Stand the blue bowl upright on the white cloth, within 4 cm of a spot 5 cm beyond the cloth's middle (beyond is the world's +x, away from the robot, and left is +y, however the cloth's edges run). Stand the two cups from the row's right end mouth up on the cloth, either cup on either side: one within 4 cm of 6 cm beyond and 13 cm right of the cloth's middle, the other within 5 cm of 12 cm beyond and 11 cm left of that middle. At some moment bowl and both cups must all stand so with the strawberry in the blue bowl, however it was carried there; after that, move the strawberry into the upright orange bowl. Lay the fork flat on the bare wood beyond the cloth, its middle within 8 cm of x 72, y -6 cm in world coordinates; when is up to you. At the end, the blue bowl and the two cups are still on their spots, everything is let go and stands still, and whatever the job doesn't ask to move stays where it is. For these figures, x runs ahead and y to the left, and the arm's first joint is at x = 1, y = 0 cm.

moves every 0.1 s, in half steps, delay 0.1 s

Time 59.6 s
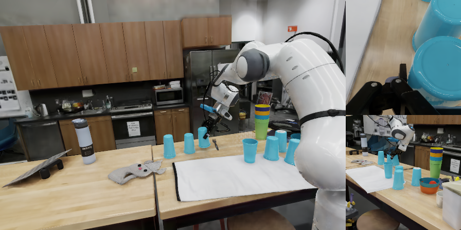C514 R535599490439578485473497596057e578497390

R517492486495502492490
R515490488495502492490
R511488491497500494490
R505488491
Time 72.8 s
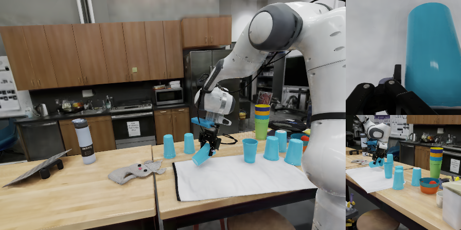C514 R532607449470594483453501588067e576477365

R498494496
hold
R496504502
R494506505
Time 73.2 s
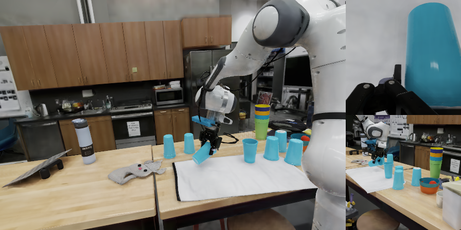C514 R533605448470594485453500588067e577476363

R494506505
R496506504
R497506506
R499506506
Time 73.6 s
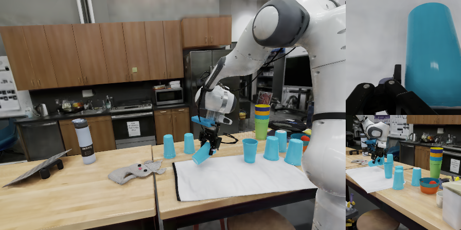C514 R532605448470594485453499588067e577476363

R499504506
R499502506
R497500506
R497498506
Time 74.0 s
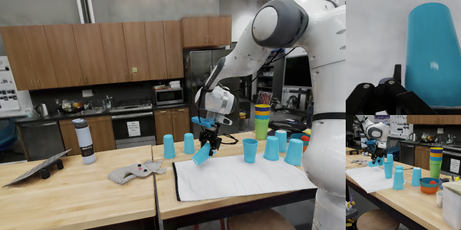C514 R532606448470594484453500588067e577476363

R499498506
R498498504
R500498502502500496490
R500498500503500494490
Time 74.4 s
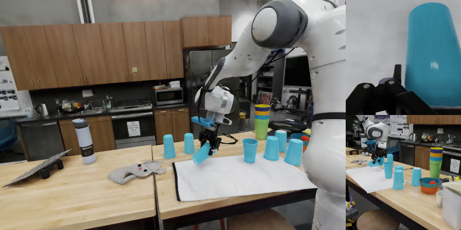C514 R532606448469594485454499589067e576476364

R500496498508500483490
R502494498513502473490
R499490494518502462490
R497486488522502456490
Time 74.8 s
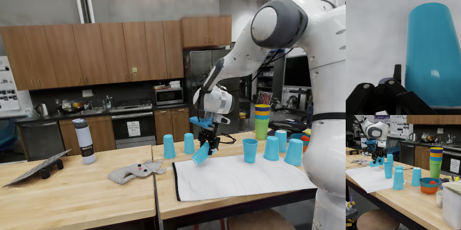C514 R532606450476596488454500589067e575476363

R498480484525502453490
R504478481527502453490
R510476481528502455490
R514476482528504455490
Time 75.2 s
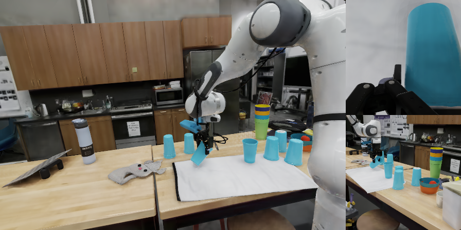C514 R529605450500600500455500589067e572476361

R515478484528504455490
R516478482526504455490
R518476482525502453490
R517474486525502451490
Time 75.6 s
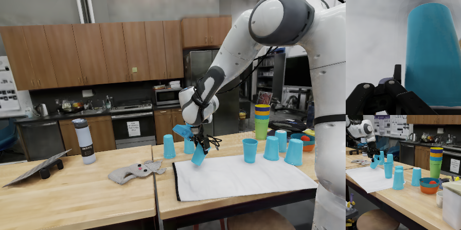C514 R529603449522597513456498590067e570476358

R515472492525504451490
R512474499525504449490
R511484507527504449490
R509494511527502449490
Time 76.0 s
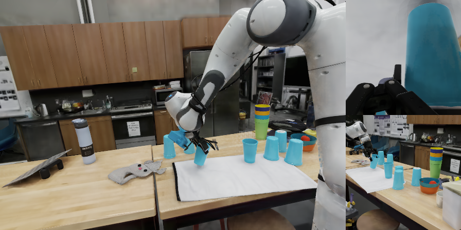C514 R529601447543587523457497590067e565476357

R507504513524500455490
R507508513518500464490
R510508515515500470490
R510502517512500477490
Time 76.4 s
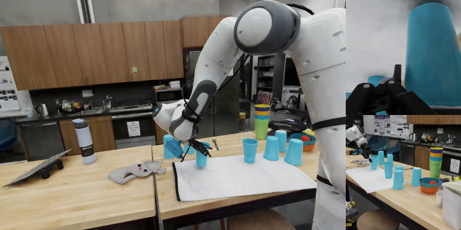C514 R529603446559575530458496591067e558480359

R510500515510500481490
R509498513508498483490
R511498511507498485490
R511498511507498487490
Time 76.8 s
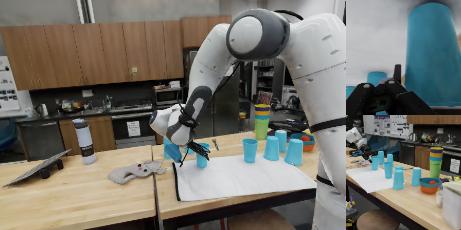C514 R529604447563570532458496591067e554483360

R511498511505498489490
R513496511505498491490
R513496509503498492490
R513496509503498492490
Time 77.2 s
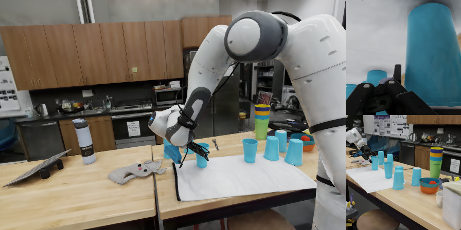C514 R529604447565569533458496591067e553483360

R509496505503498494490
R504496504
hold
hold
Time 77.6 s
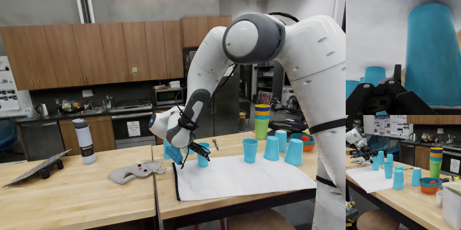C514 R530604448566566534457496590067e552484360

hold
hold
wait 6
R500498498498500500521
R500498498498500500521
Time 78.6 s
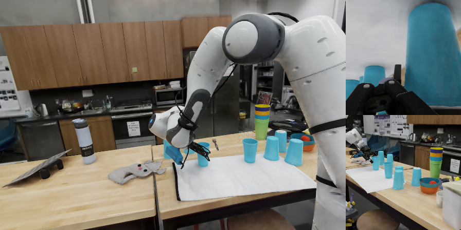C514 R531604448567566534457496590067e552484360

R500498498498500500521
R500500496498500500514
R500500496498500500505
hold
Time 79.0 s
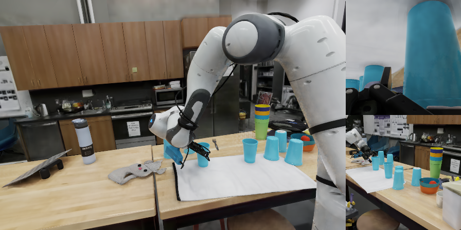C514 R531604449567566534458496590088e552484360

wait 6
R498490496
R493480495
R483450488
R472424483
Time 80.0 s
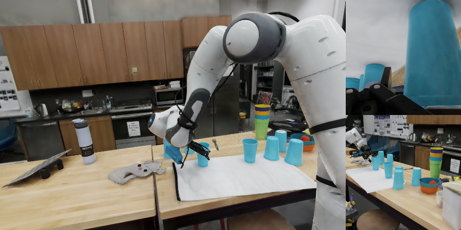C514 R530602448567566534457497590088e553483359

R484412482501500506500
R502408482499498508500
R541432490497498512495
R576458492495498515495
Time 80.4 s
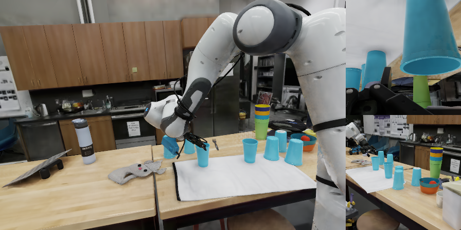C514 R527592447566567534457496590088e556480356

R590482493495498515495
R598500498496496519495
R599506500498494518500
R601508502500492520500
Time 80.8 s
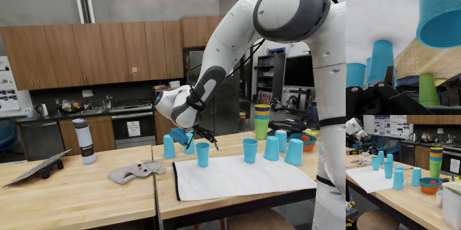C514 R537585446563571532458496591082e566474352

R574506501502492516500
R574504501502492516500
R577504502502492516500
R587504505500492518500
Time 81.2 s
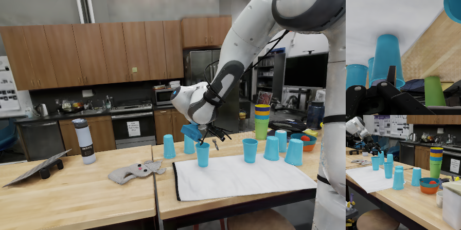C514 R550585447558575531458495591079e576471348

R571506503502492516500
R573504503502492516491
R575502502502492516491
R585504503500492518493
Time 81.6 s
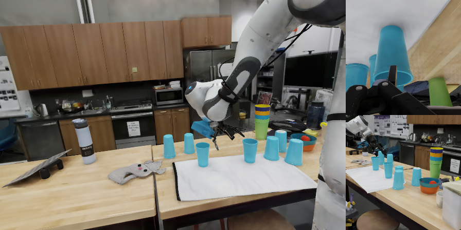C514 R563584449553579531458493590073e584469344

R566504501502492516500
R570504501502492516500
R572502501502492516500
R583504502502492518500
